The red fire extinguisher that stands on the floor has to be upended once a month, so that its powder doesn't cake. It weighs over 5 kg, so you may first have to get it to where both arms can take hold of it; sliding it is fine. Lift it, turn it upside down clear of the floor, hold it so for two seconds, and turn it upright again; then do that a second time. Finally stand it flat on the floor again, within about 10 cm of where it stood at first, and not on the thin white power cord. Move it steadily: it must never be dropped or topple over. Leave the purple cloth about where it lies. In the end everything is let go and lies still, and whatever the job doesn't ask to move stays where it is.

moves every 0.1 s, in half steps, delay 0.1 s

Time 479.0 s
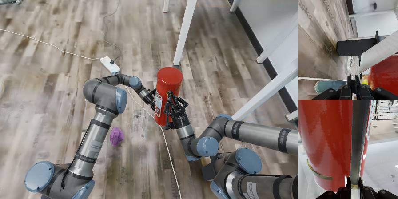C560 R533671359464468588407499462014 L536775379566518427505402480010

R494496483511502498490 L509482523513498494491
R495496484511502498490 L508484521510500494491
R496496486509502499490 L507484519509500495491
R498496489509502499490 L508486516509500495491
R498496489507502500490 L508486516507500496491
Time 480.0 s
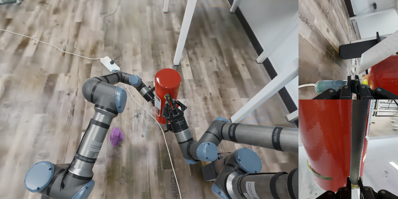C560 R530671355463462585408505462014 L537773383567522429502404472010

R500496496 L504488511505500497491
R500496496505502501490 L504488511
R500496496 L506488513506500499491
R501496495505502501490 L504488511506500499491
R501496495 L503488512506500499491
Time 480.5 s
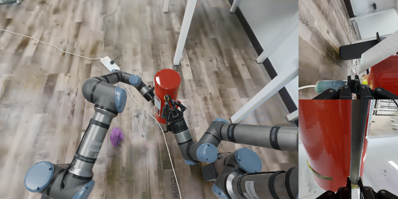C560 R530671353462461584408507462014 L538772384567523430501404470010

R501494495505502501490 L503488512506500499491
R501496495 L503488510
R502496496 L503488510
R502494499 L504490507
R503494501 L503490505
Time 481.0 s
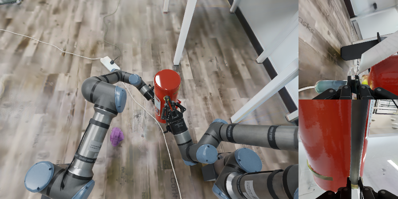C560 R529671352462459583408508462014 L538771385567524430501405469010

R504494502 L503492505
R504494502 L503492505
R504494502 L503492505
R501496502 L503492505
L503492505
